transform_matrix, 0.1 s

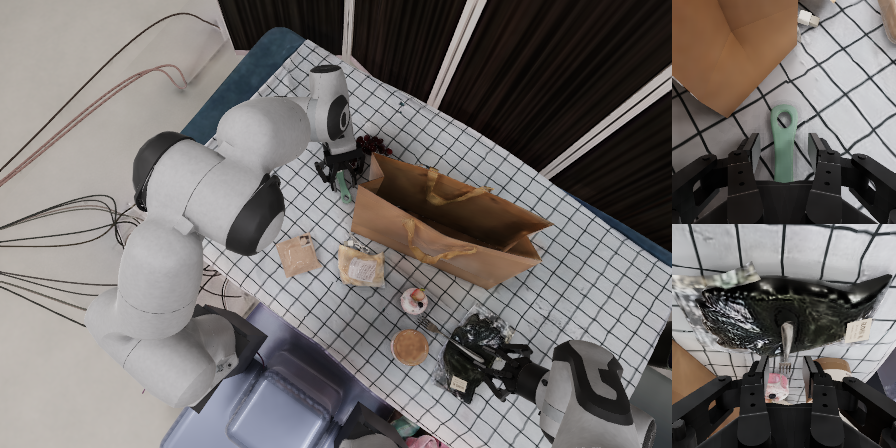R 348 -328 86, 2 60 -80, -100 4 0, 32. L 544 199 30, -33 -38 -86, -76 65 0, 44. Camera 187 -16 1079, 23 15 -96, 56 -83 0
right matrix: -0.032 -0.999 0.021 0.348 -0.801 0.038 0.598 -0.328 -0.598 0.003 -0.801 0.086; gripper: 0.032
left matrix: -0.558 -0.762 -0.328 0.544 -0.660 0.648 -0.381 0.199 0.503 0.003 -0.864 0.030; gripper: 0.044

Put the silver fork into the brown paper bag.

right matrix: -0.033 -0.999 0.020 0.348 -0.801 0.038 0.597 -0.328 -0.598 0.003 -0.802 0.086
left matrix: -0.560 -0.762 -0.325 0.545 -0.658 0.648 -0.383 0.199 0.503 0.000 -0.864 0.024
